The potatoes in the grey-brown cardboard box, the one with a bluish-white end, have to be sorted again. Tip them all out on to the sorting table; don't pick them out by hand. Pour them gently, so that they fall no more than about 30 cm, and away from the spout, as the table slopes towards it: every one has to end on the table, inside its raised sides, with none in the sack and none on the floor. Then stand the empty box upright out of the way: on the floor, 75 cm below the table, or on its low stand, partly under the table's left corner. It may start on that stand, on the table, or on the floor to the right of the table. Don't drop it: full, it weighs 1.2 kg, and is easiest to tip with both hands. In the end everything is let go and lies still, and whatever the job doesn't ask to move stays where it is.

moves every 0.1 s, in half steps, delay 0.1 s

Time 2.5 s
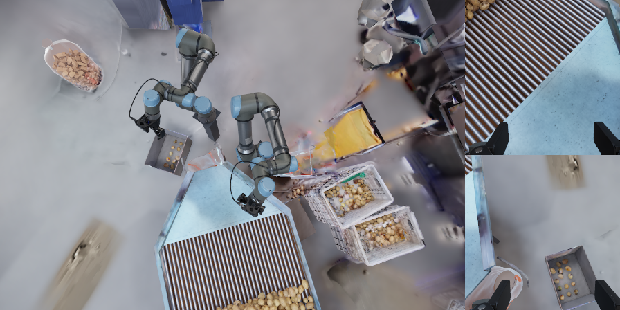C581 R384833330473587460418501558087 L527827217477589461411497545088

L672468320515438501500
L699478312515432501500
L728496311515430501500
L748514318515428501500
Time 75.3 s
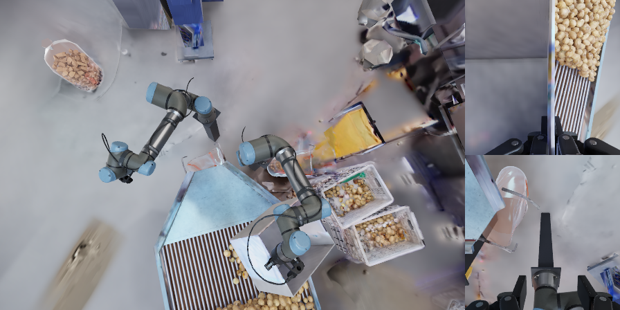C581 R377837296525591534418501558057 L544784164475583449427450454007

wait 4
L510502500
L543510500501496498494
L595524500501492494494
L647540503503484489494
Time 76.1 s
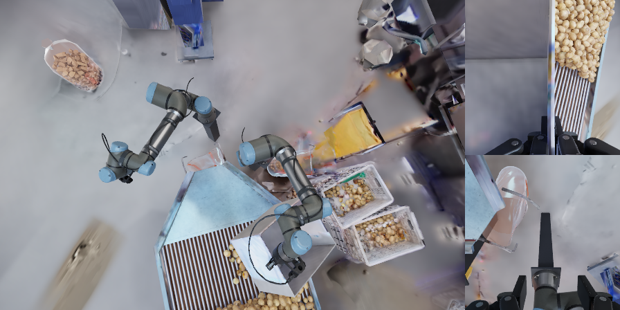C581 R377837296525591534418501558057 L550785164477583449427451452007

L691552515503480487494
L724560532505476486494
L750570556506474484494
L768576585510472483494
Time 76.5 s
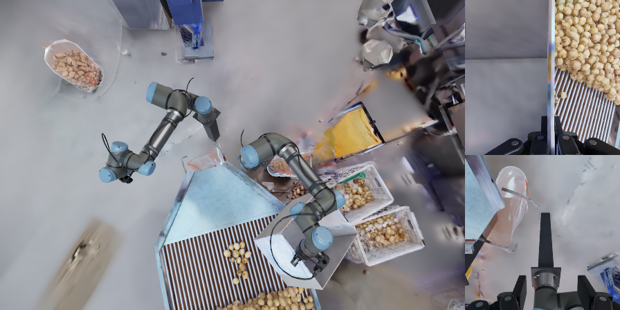C581 R377837296525591534418501558057 L588795169491585449431458441007

L775582616512470483494
L677554584508480490494
L670558605508480492494
L680566637512476491494
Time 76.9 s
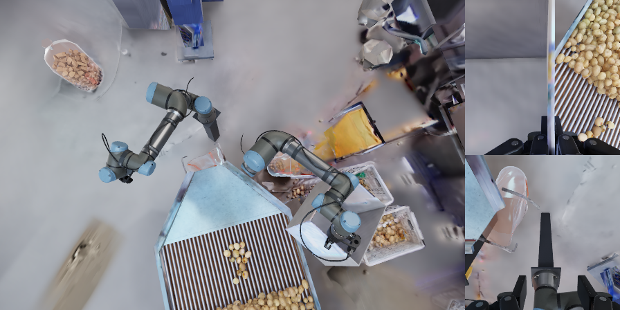C581 R377837296525591534418501558057 L625806185505588453437467430007

L665562627512478491493
L645560638513480493492
L643568663513480493494
L627562648511480495494
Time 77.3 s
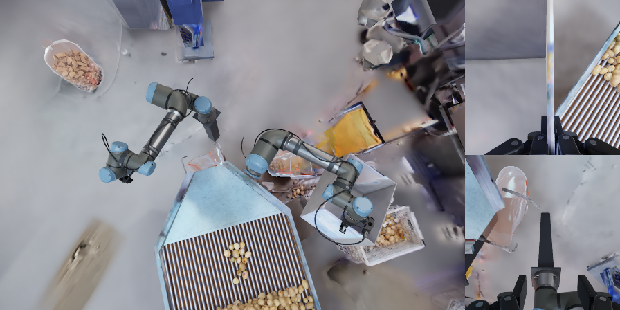C581 R377837296525591534418501558057 L657818213517591462447476419010

L605558651511480495490
L594560666512480497493
L613582728516474498494
L584572710516478498492
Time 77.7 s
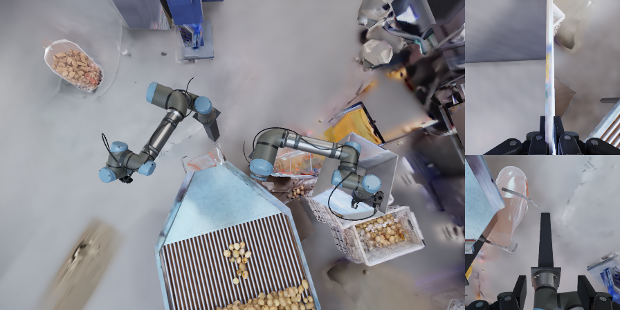C581 R377837296525591534418501558057 L676830244524593472458484411008

L557564684513480501492
L537554652511484502494
L522542614507488502494
L511526569504494501494
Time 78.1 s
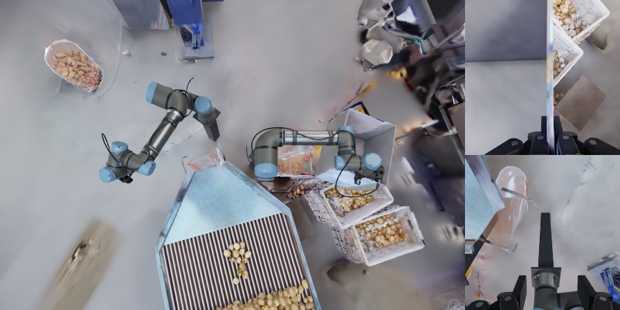C581 R377837296525591534418501558057 L684839273526595481468490406007

L504512532
L500504508
hold
hold
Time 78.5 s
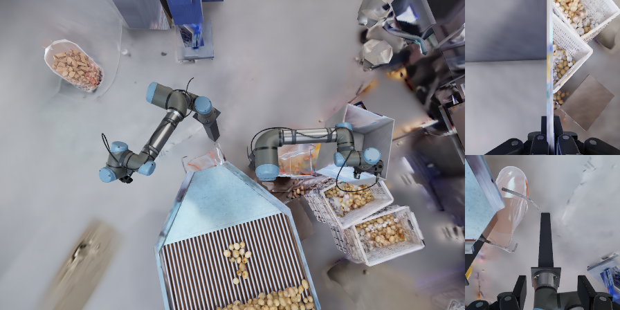C581 R377837296525591534418501558057 L685841277526595482469491406007

L500504502
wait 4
L505504511502496500494
L519514543502490500494
L535528592502478500494
L548544645502468500494
L549556692503458497494
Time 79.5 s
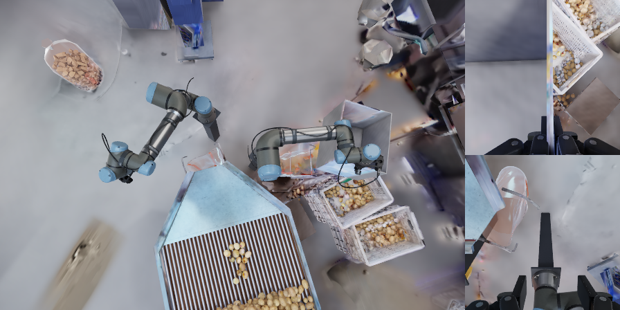C581 R377837296525591534418501558057 L690845291528595486479492402007

L540566733505450497494
L522574766506444499494
L494580790506440499494
L460584800506436501494
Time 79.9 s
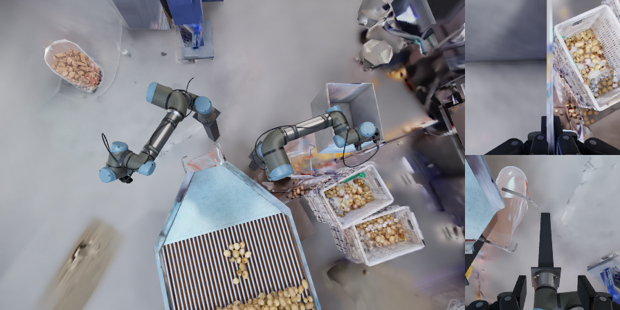C581 R377837296525591534418501558057 L695858337532595500512496401007

L462554692504458499494
L441556689504458501494
L415560702504454499494
L419554682504458501493
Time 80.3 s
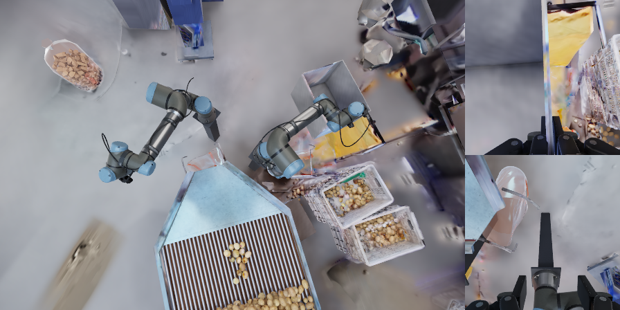C581 R377837296525591534418501558057 L684870377530595512542499409007

L405550661504460501493
L387554659504458501494
L336568707506444501493
L342560664504450501493
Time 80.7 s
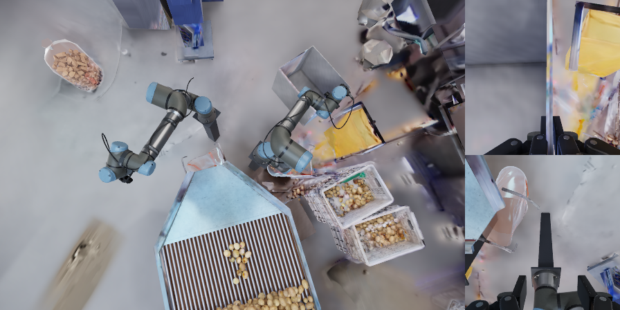C581 R377837296525591534418501558057 L663880409524594523566501425007

L360548625502460501493
L391536586502470501493
L432522550502482501493
L470510522500492502493
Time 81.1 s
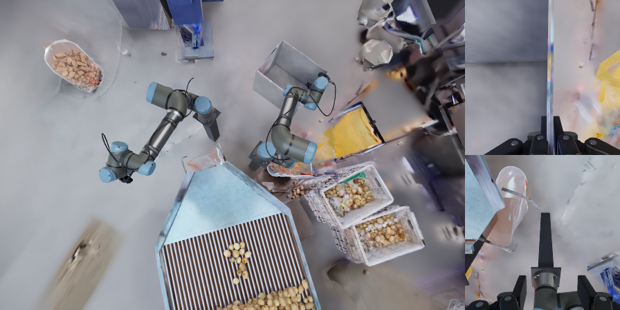C581 R377837296525591534418501558057 L642887427518594529580503440007

L493504506
hold
hold
hold
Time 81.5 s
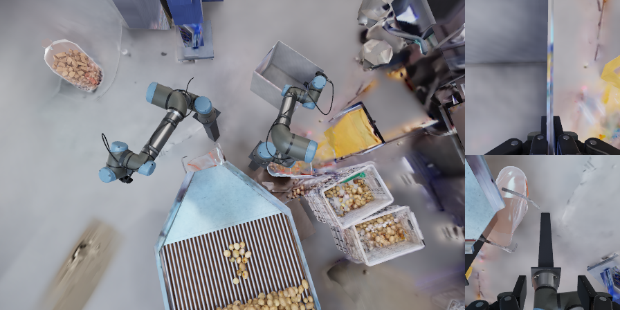C581 R377837296525591534418501558057 L641888428517594529580504441007

hold
L503502503
L506512515
L512528534
L519548551
L522566567
L527586578
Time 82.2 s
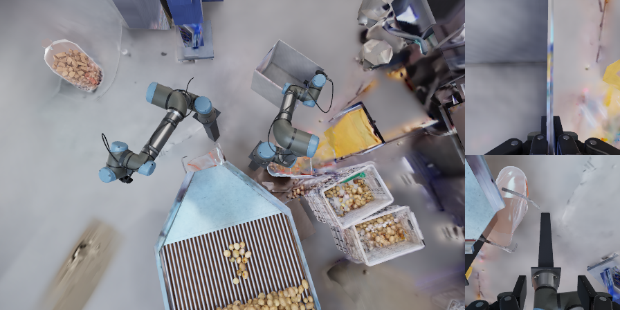C581 R377837296525591534418501558057 L644895436517594529580504441007

L530606587502498500493
L530630591
L529652592
L528672588
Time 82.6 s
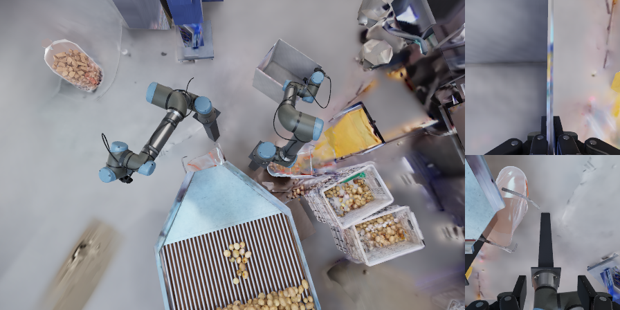C581 R377837296525591534418501558057 L649917452517594530581504441007

L523690579
L520708567500498500493
L515722552
L507736535
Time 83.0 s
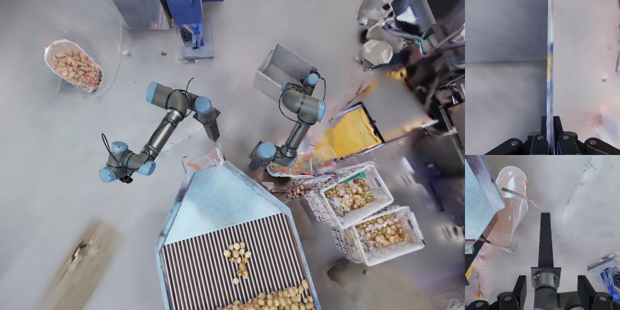C581 R377837296525591534418501558057 L653954465517594530581504442007

L499740515
L492742494500498502493
L485740473
L478734454
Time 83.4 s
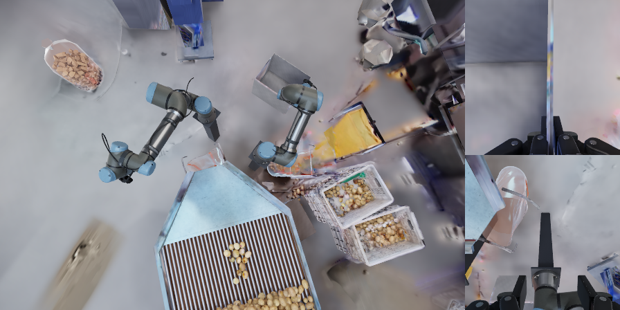C581 R377837296525591534418501558057 L652997465516594531582505443007

L475722438
L470706427
L466688420
L465668414500498500493
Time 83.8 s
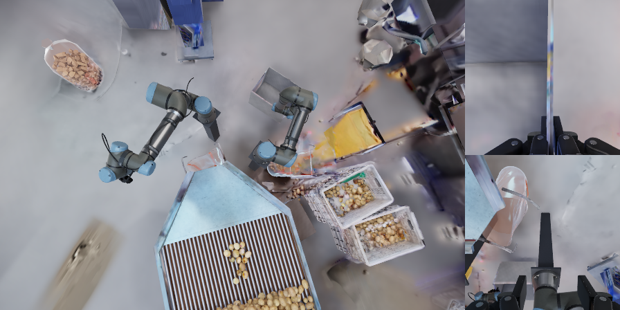C581 R377837296525591534418501558057 L647999453516594531582505443007

L465642416
L468618421
L473592432
L479566447
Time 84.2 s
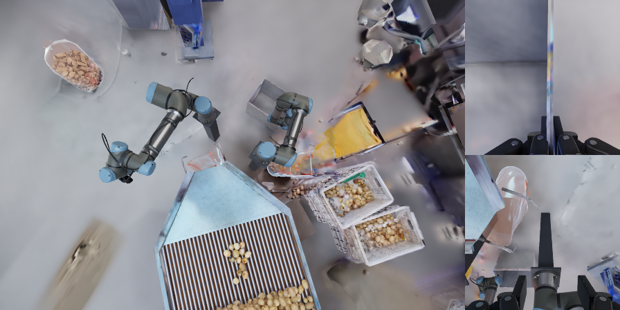C581 R377837296525591534418501558057 L642999439516594531582505443007

L486540466
L492518485
L498504499
hold
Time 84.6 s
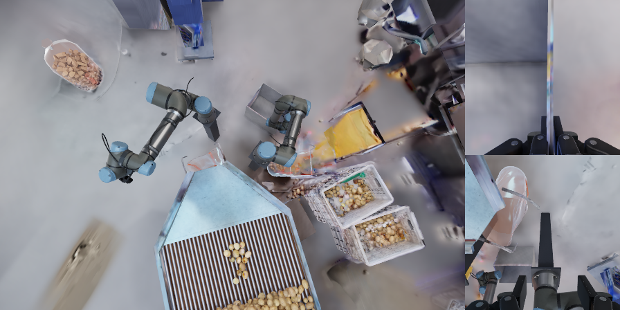C581 R377837296525591534418501558057 L640999435516594531582505444007

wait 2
L500502500
L500504500
L500506500
L500508498
L500508498
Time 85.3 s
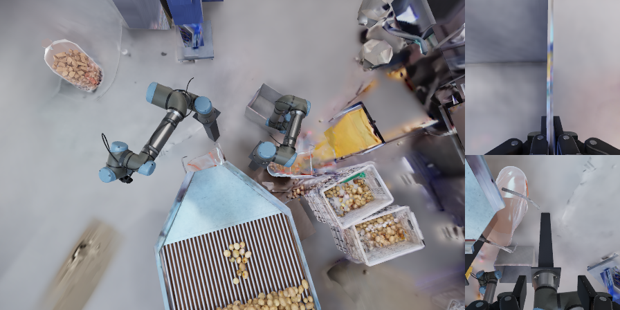C581 R377837296525591534418501558057 L640999435516594531582505444007

L500508498
L500506498
L500506498
L499506496
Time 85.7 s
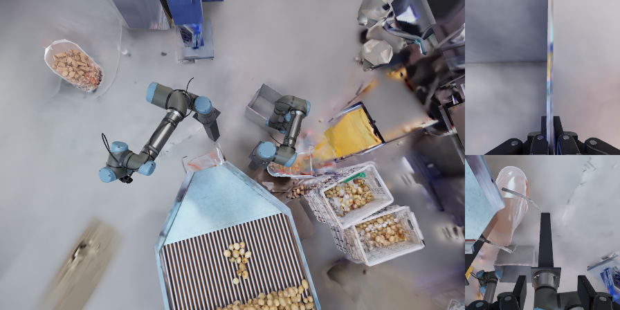C581 R377837296525591534418501558057 L640999435516594531582505444007

L500508498
L500508498
L500500500
L500500500
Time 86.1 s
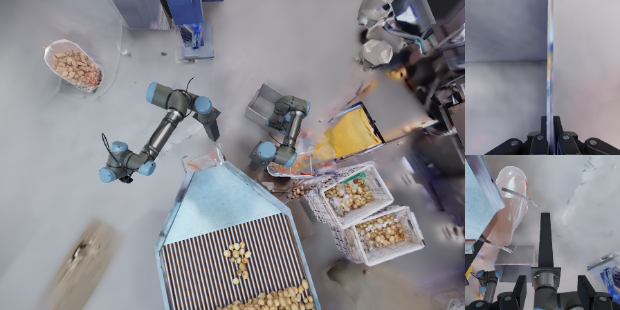C581 R377837296525591534418501558057 L640999435516594531582505444007

hold
hold
hold
hold
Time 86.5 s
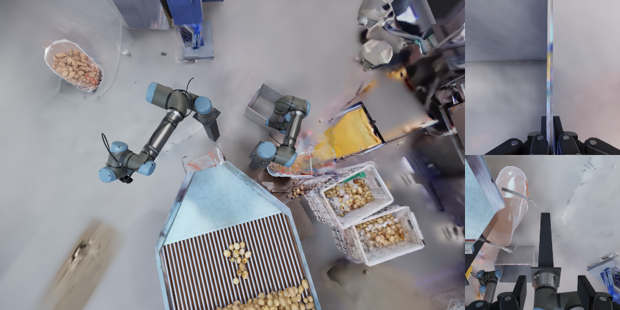C581 R377837296525591534418501558057 L640999435516594531582505443007

L500500500500500500533
L500500500500500500533
L500500500500500500532
L500500500500500500520
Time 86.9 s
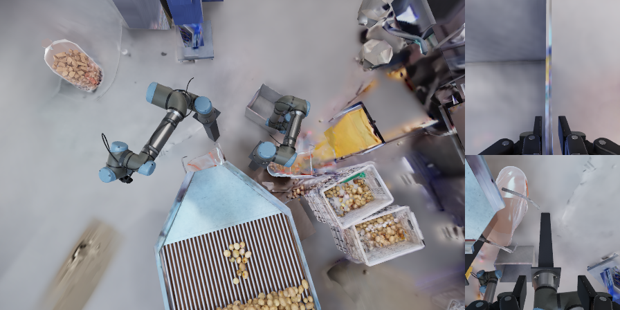C581 R377837296525591534418501558057 L640999435516594531582505444033

L500500500500500500507
hold
hold
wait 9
L492456485500500500540
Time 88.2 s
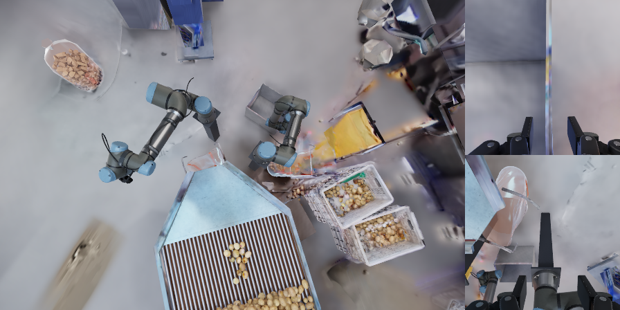C581 R377837296525591534418501558057 L640999435516594531582505444040

L484412469500500500540
L479376458502500500540
L480376462502500500533
L488420476500500500520
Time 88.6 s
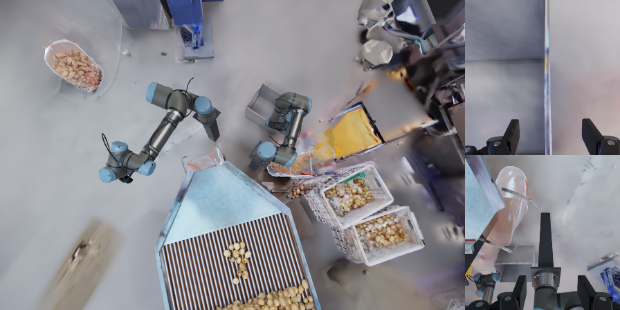C581 R377837296525591534418501558057 L637999429516594532582505444081

L496464491500500500507
hold
hold
hold
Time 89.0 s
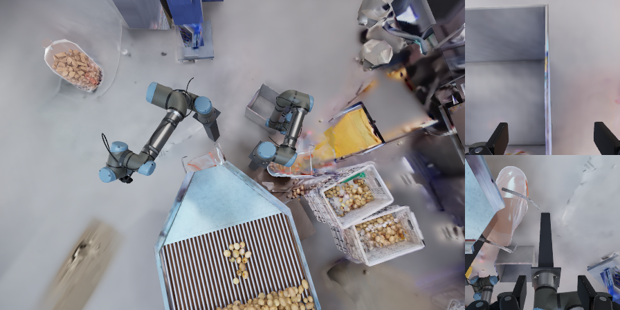C581 R377837296525591534418501558057 L636999428516594532582505444088

hold
hold
hold
hold
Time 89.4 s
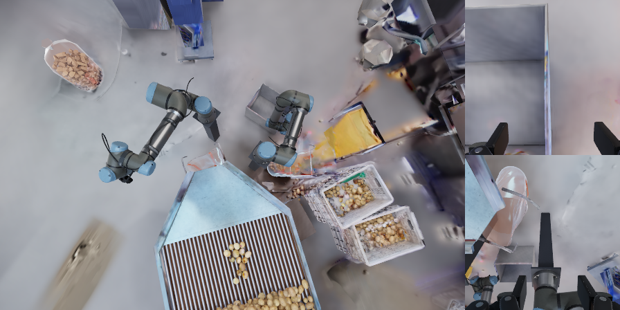C581 R377837296525591534418501558057 L636999428516594532582505444088

hold
hold
hold
hold
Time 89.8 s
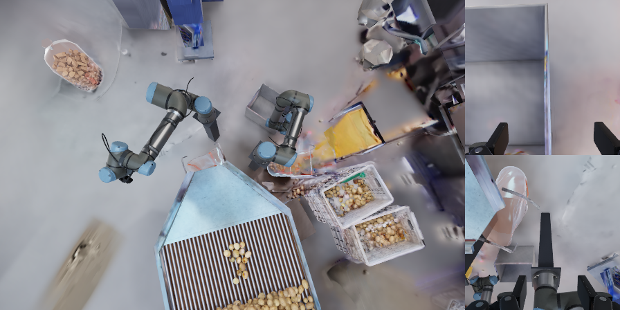C581 R377837296525591534418501558057 L636999428516594532582505444088

hold
hold
hold
